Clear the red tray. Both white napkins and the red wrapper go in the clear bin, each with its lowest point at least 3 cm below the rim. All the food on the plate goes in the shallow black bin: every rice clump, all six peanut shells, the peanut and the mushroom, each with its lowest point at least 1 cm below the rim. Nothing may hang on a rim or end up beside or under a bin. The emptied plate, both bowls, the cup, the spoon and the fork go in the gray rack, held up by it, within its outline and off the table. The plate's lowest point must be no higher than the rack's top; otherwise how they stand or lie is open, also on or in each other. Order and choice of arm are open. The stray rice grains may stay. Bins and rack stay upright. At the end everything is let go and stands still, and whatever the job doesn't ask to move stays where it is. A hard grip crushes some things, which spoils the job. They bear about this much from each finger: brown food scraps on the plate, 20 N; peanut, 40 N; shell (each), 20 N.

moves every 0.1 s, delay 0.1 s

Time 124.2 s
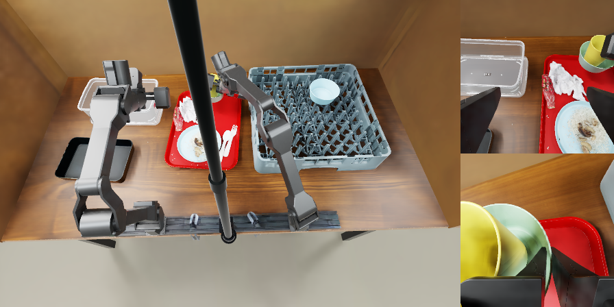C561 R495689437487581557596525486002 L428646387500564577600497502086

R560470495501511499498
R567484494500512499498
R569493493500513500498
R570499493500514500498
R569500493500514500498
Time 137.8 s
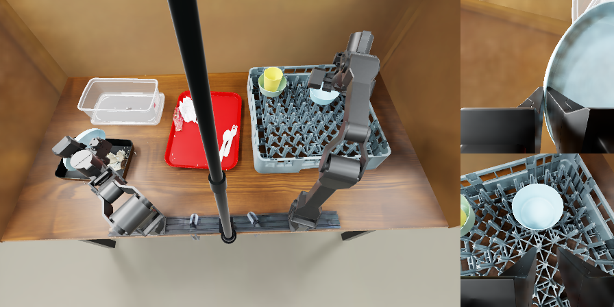C561 R590651397517583553595501468020 L360664356429504570519597513001

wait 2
L500491500
L500484499
L511469501502502495500
L521459503504505491500
L543476508507510480500
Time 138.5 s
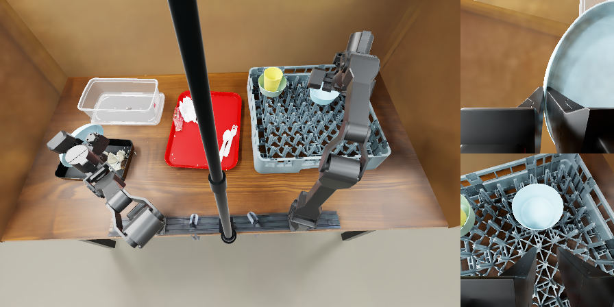C561 R590651397517583553595501468020 L362655356430506571523596514001

L560497512509515472500
L568508514508517466500
L568507513506517466500
L569506513503518467500
L568508513500518467500
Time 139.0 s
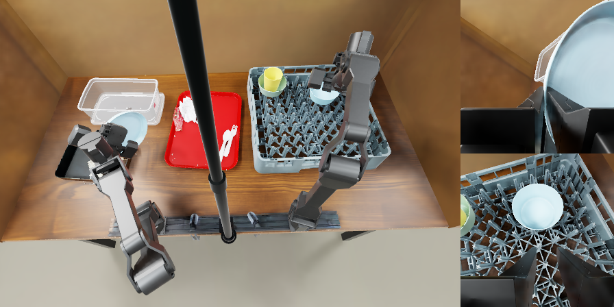C561 R590651397517583553595501468020 L393656363459526587570570512001

L568508512496516468500
L570507512493516468500
L569507512490514470500
L568508512488513471500
L569508512485510473500
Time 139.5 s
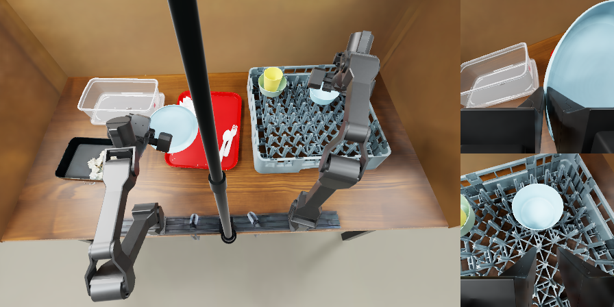C561 R590651397517583553595501468020 L430661370502546589596523486001

L567508511483507475500
L568510509481505478500
L567512509480503480500
L567514507478500482500
L566515506477498484500
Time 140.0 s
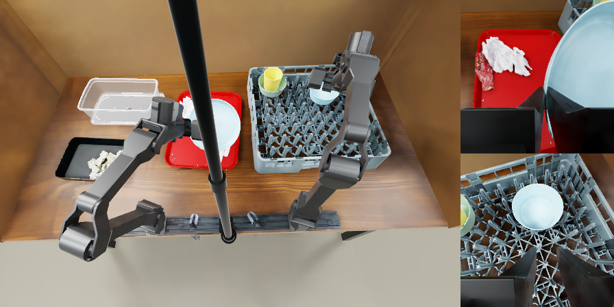C561 R590651397517583553595501468020 L465668374531564570595479477001

L567516504477495487500
L566517504478493489500
L566518503478491492500
L565520503478489494500
L565519502479487496500
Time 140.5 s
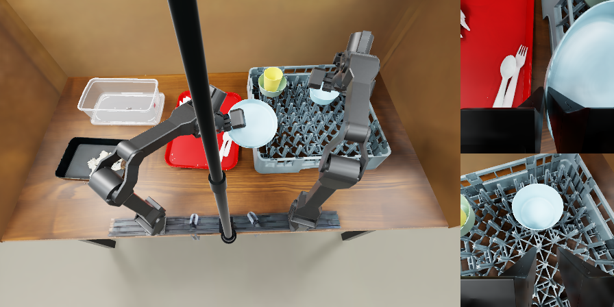C561 R590651397517583553595501468020 L499678375538580546590456502001

L565519502479486497500
L559515503485490498500
L554512502491495499500
L540511501497500500500
L527513502
